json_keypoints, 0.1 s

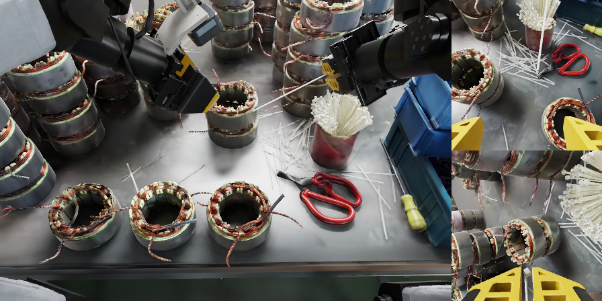R 347 -173 240, 71 30 -64, -50 -42 -75, 4. L 297 36 258, 32 -68 -65, -90 -44 1, 58. Camera -93 -2 539, 67 1 -74, -1 -100 -2
{"right": {"points": [262.5, -209.4, 317.2, 353.2, -168.3, 249.2, 341.2, -178.4, 231.3]}, "left": {"points": [258.0, 118.3, 336.8, 261.9, 19.3, 258.8, 331.8, 53.2, 257.9]}}

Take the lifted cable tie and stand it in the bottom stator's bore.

{"right": {"points": [280.1, -188.9, 297.9, 359.4, -123.2, 235.4, 348.8, -128.8, 219.3]}, "left": {"points": [258.0, 118.3, 336.8, 262.0, 19.2, 258.8, 331.9, 53.2, 258.0]}}
